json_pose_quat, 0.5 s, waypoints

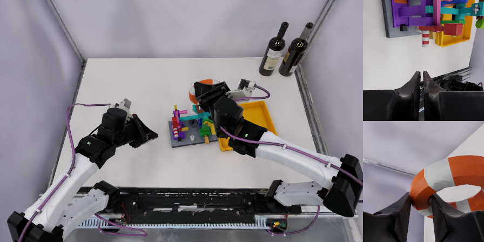R 311 -33 341, 98 16 -7, 2 -49 -87, 28. L 205 134 202, 59 -52 -62, 10 -71 70, 0. Camera -170 12 970, 49 3 -87, 1 -100 -3
{"right": {"position": [0.311, -0.033, 0.341], "rotation": [0.394, -0.658, 0.319, -0.556], "gripper": 0.028}, "left": {"position": [0.205, 0.134, 0.202], "rotation": [0.344, 0.884, 0.164, 0.271], "gripper": 0.000}}

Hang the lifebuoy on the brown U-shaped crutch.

{"right": {"position": [0.316, -0.042, 0.330], "rotation": [0.427, -0.627, 0.334, -0.559], "gripper": 0.000}, "left": {"position": [0.203, 0.132, 0.205], "rotation": [0.348, 0.883, 0.160, 0.270]}}
